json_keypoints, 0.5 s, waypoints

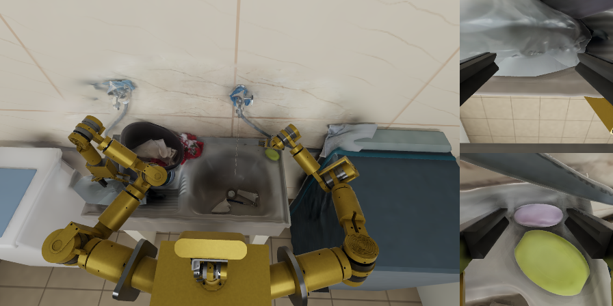R 686 -268 229, 54 -8 -84, -15 -99 -1, 72. L 346 495 328, 0 1 -100, 2 -100 -1, 91. Camera -126 -31 1387, 54 0 -84, 3 -100 2
{"right": {"points": [621.1, -258.9, 329.8, 692.7, -222.9, 229.4, 678.6, -313.8, 228.8]}, "left": {"points": [345.9, 494.6, 448.3, 347.0, 439.9, 327.9, 345.0, 550.9, 328.7]}}

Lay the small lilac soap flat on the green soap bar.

{"right": {"points": [622.9, -258.3, 327.2, 690.3, -246.8, 226.3, 683.9, -288.5, 226.1]}, "left": {"points": [346.1, 494.6, 448.3, 347.1, 440.0, 327.9, 345.0, 551.0, 328.7]}}
